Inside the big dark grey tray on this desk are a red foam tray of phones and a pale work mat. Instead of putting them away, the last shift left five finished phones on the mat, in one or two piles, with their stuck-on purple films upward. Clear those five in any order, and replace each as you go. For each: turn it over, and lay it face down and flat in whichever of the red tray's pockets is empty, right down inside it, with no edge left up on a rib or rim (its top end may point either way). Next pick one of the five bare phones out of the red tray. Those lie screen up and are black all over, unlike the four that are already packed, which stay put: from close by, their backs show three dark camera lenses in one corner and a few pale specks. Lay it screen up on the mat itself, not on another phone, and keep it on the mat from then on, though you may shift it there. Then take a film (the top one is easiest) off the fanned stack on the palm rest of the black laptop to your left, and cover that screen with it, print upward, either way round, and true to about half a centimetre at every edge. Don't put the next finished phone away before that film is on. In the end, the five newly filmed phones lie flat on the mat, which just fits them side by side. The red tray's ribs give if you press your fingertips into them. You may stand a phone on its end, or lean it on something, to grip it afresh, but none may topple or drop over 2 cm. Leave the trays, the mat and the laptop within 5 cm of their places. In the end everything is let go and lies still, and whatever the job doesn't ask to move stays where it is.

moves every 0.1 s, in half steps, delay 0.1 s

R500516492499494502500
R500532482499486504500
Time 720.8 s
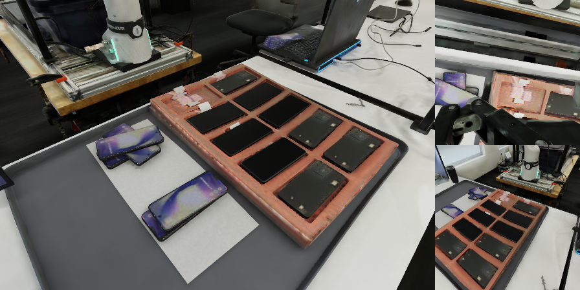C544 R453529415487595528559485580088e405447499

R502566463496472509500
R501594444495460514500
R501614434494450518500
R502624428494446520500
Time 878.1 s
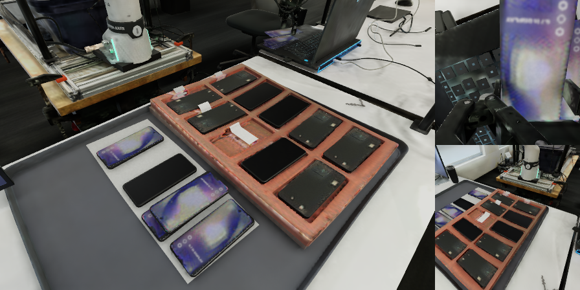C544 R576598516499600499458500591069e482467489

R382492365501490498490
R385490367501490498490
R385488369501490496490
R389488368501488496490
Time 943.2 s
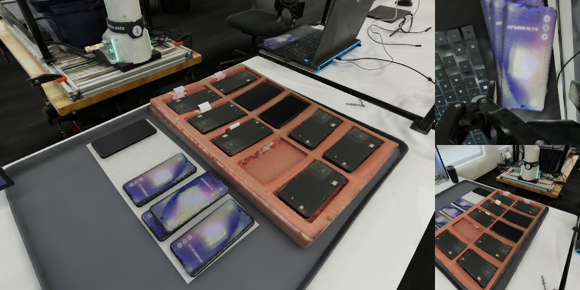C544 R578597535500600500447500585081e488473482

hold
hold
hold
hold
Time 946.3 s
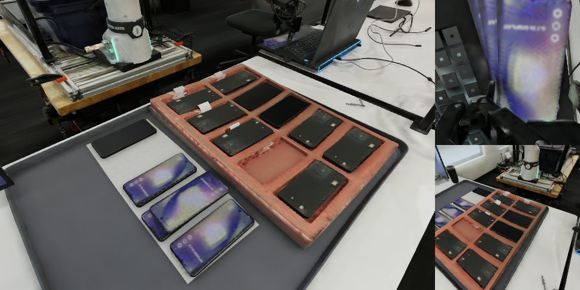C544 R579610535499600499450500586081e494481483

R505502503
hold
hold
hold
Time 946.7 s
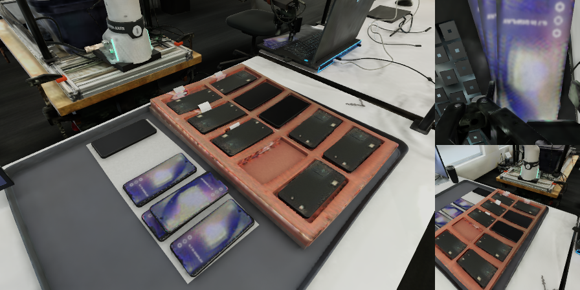C544 R580611536500600500450500586081e494481484

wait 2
R498500499500500500478
R498500499500500500478
R498500499500500500482
R498500499500500500490
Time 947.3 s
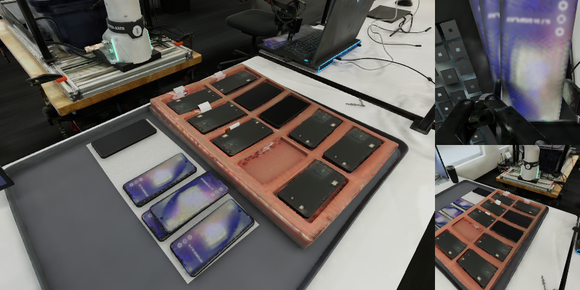C544 R580611536500600500450500586069e494481484

R498500499500500500490
R498500499500500500490
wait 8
R498486499
R498474499
R492444492
R488414484
R462412445500498502490
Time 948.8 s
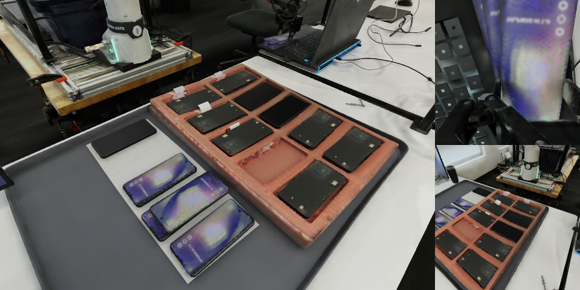C544 R582605535503600500450502587069e491477482

R435422406501496504490
R411448373499494506490
R399470359501492506490
R397484360503492505490
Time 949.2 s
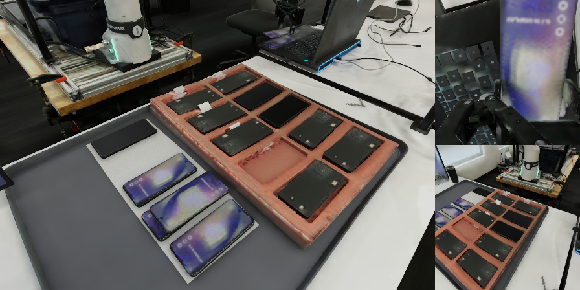C544 R575599520502600498450502586069e484470477

R397488366503492503490
R400488370503492503490
R402484373502490501490
R404482372502490501490
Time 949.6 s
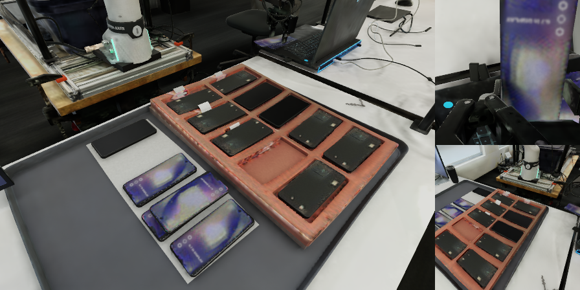C544 R561600496500600499448501585069e473461470

R409482374502490500490
R411482373502490500490
R413484373502490500490
R413484375502490500490
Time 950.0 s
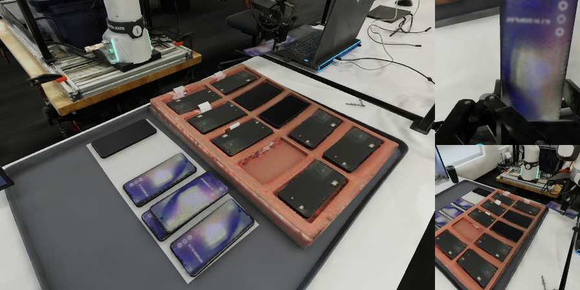C544 R549600475500600499446500584069e463456467

R415484374502492500490
R417484376501492498490
R421484375501490498490
R421486375500490498490
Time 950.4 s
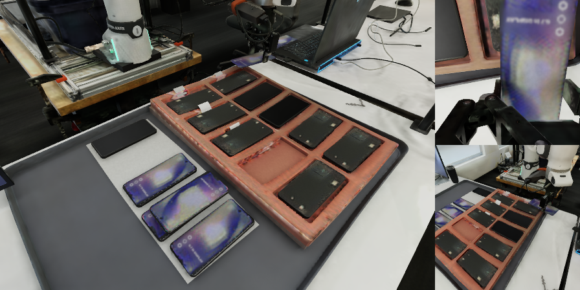C544 R538600457500600500445500583069e456452465

R419488375500490498490
R415488376500490498490
R414490378500490498490
R407490382500490498490
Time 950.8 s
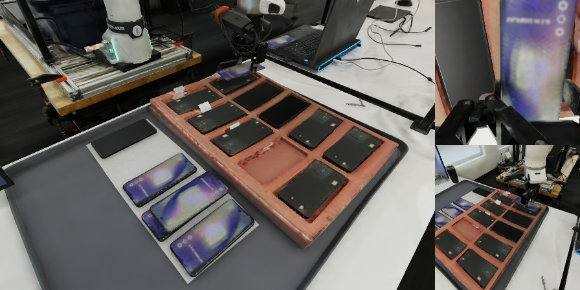C544 R523600435499600499442500582069e450450464

R404490387501490498490
R397490393501490498490
R393490396500490498490
R387490403500490498490
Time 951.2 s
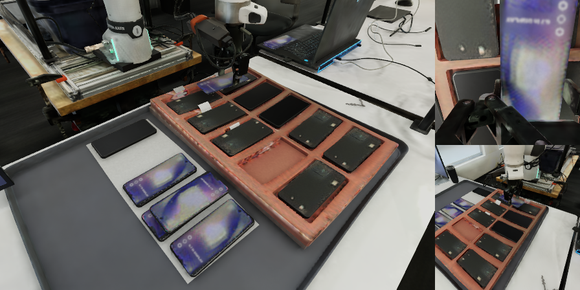C544 R507601417499600500440500580069e445449463

R382490410500490498490
R378490418500490498490
R373492423500488498490
R369492430500488498490
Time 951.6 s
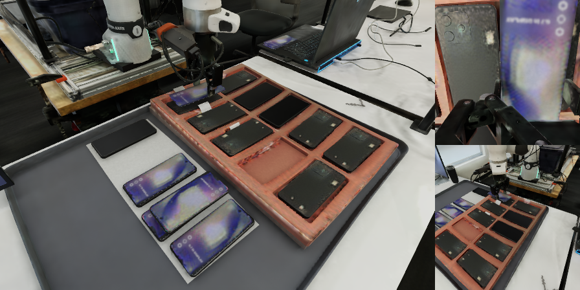C544 R490601405499600500439500579069e440448462

R366492437500490498490
R364492444501490498490
R361492448500490498490
R364492456500490498490
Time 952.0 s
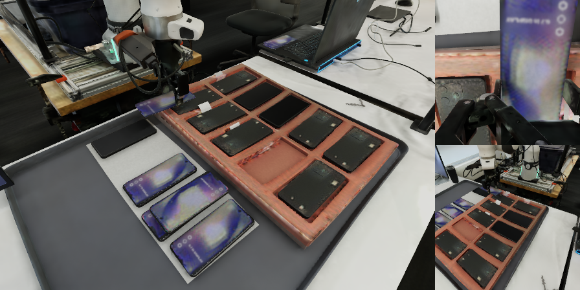C544 R469601395499600500437499577069e436448461

R368492461500490498490
R388492461500490498490
R407492456499492496490
R430496447499492496490
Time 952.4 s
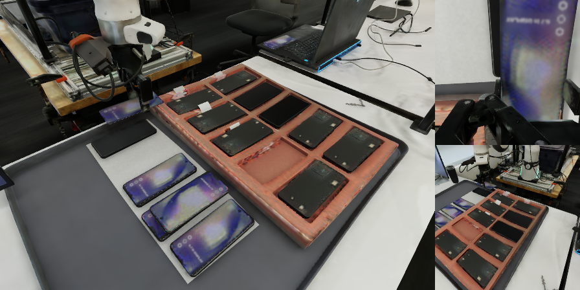C544 R447601389499600499435500576069e431448460

R442500438501494496490
R462522441501494496490
R473546447503494497490
R492568465503494497490
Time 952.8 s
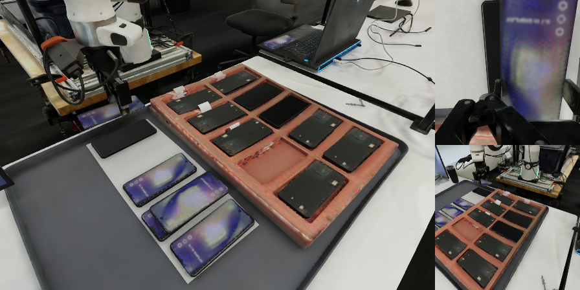C544 R441602383499600498435501576069e429449457

R500582475503494497490e509544406
R506574482503494497490e511540417
R511562485504494499490
R514538482502494500490
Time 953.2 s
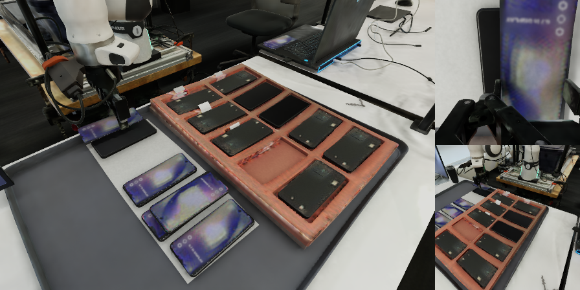C544 R440612383499600499435500576069e429453448

R512520481
R510510481
R507504484
R507504484
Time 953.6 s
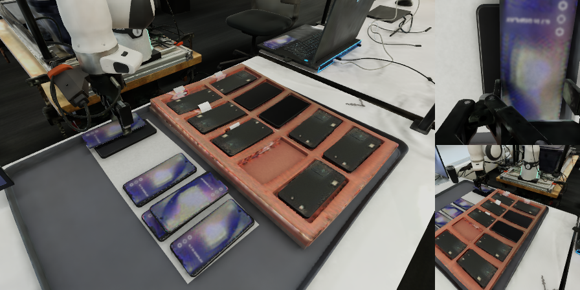C544 R440614382499600499434500575069e430455444

R506504488
R504504493
R502504500
hold
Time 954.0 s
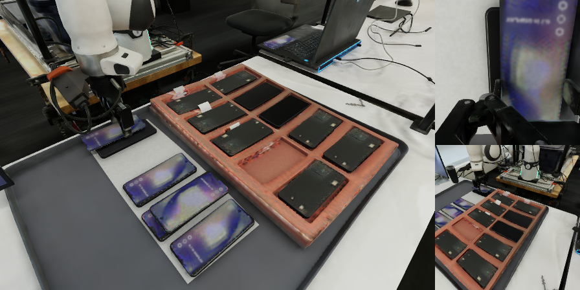C544 R441615380500600499433501574069e431455443

hold
hold
hold
hold
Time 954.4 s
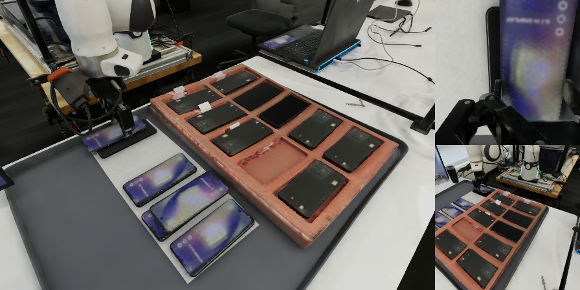C544 R441615380500600499433500574069e431456443

hold
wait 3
R510500500
R518502500
R518504500
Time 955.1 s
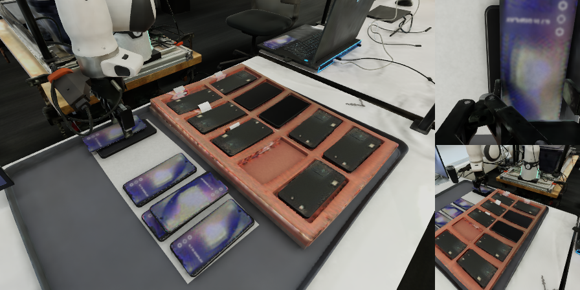C544 R442615381500600500432500574069e431456443

R520506499
R518508500
R518510500
R516512500
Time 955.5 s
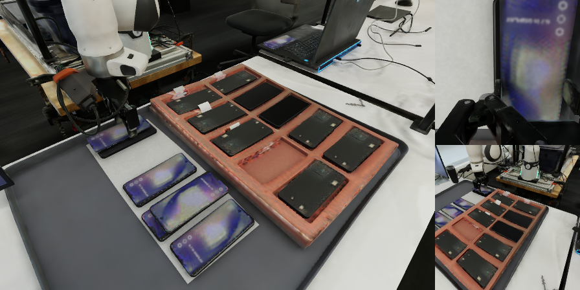C544 R444615381500600500431500572069e432456443

R514514499
R512516497
R507518496
R505518497
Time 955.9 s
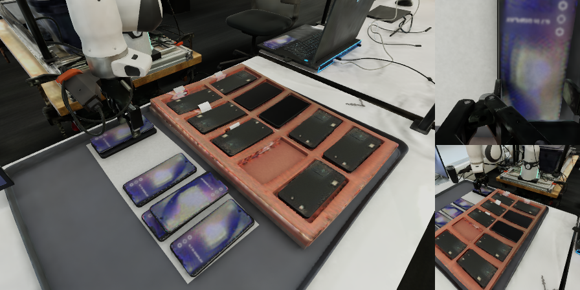C544 R446616381500600500431500572069e433456442

R503516495
R501514496
R503512495
R503510495
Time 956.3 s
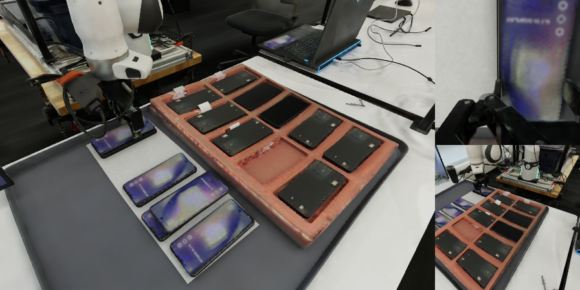C544 R446617381500600501431499573069e433457441

R503510495
R503508495
R501506494
R501504496
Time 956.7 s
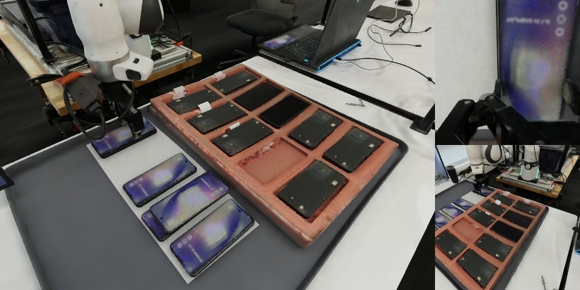C544 R447618381500600501433499574069e433457441

hold
hold
hold
hold
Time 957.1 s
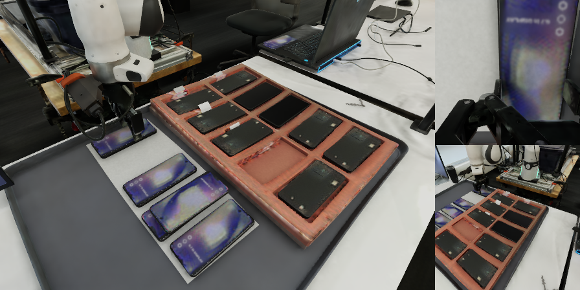C544 R447618381500600500433500574069e433458440

hold
R498498500500500500514
R498498500500500500509
R498498500500500500509
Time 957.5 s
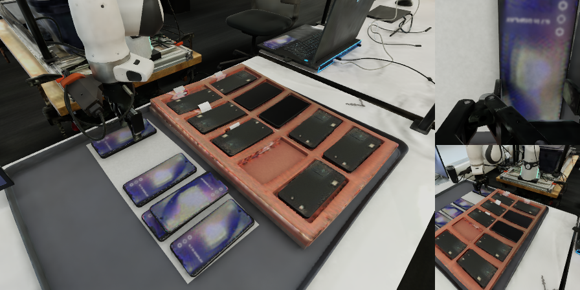C544 R447618381500600500433500574077e433457440

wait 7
R500484500
R500470500
R517450484497500505510
R532434470494502510510
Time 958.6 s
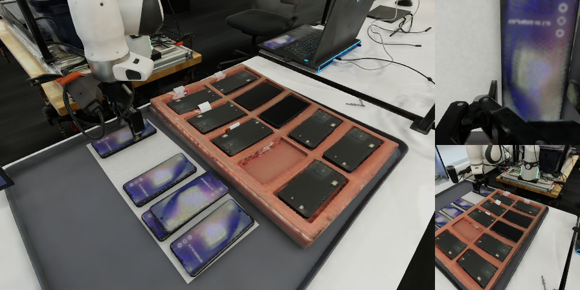C544 R447615378499600497433501574084e435456442

R561444445488502517507
R585458425485504522500
R600476411482504527500
R604492402482506529500
